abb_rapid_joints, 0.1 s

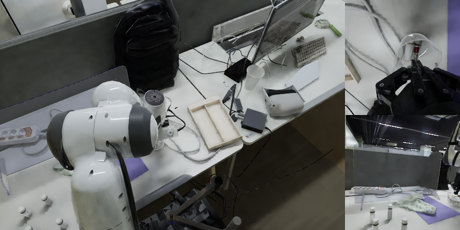R joints -23 26 -10 -129 35 165 -48, 473 -335 86, 21 -6 -98, 28 96 0, 8. Camera -114 -67 1078, 51 -32 -80, -53 -85 0
MoveAbsJ [-22.8,26.0,-9.8,-129.3,34.8,165.2,-48.4], vmax, fine, tool0;
g_MoveTo 8.1;

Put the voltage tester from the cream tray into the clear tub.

MoveAbsJ [-22.6,29.8,-9.3,-127.1,36.2,166.4,-46.4], vmax, fine, tool0;
g_MoveTo 0.3;
